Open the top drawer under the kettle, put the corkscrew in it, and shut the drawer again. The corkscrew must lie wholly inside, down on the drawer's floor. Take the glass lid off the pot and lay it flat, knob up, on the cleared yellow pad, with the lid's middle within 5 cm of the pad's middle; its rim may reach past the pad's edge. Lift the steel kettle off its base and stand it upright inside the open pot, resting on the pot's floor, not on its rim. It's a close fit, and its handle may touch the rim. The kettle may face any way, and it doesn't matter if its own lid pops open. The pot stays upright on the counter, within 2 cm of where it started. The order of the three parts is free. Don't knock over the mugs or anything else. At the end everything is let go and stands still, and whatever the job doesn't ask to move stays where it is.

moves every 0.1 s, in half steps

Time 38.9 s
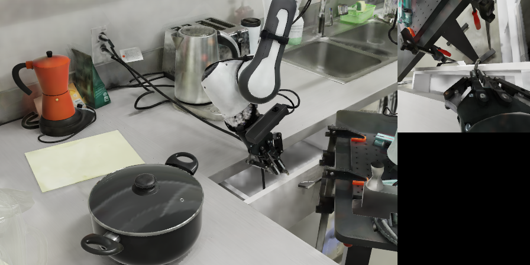C530 R556694532557581488431540440016e579538548

R495500496
hold
hold
hold
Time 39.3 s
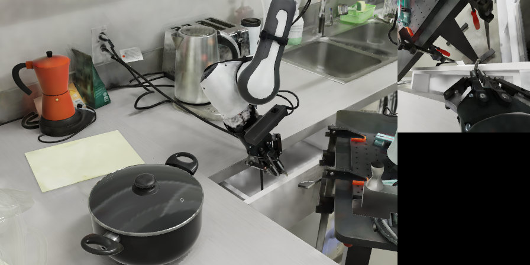C530 R555695531557581488431539440016e578538548

hold
R502498501
R504498502
R504498502
R504498502
R504498502
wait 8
R489506513503498499490
R477516529506498496490
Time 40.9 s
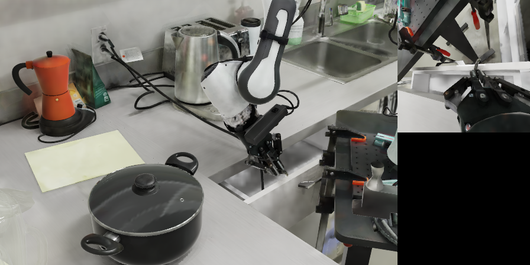C530 R555695532557581488431539440016e578538548

R468524538516492503490
R464534542523488511490
R465538536531484519490
R466540528534482526490
